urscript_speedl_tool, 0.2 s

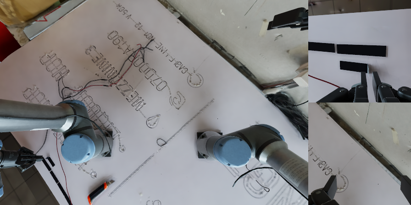R 370 325 288, 2 86 51, 100 0 -3, 88. L -633 759 -154, 31 93 -17, -59 33 74, 11. Camera 757, -1 98 20, 100 1 0

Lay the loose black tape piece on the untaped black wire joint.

speedl(in_tool([0.000, 0.000, 0.000, 0.00, 0.00, 0.00]), a=5) # right
rq_move(0) # right
speedl(in_tool([0.001, 0.001, 0.063, 0.00, -0.01, 0.05]), a=5) # left
rq_move(210) # left
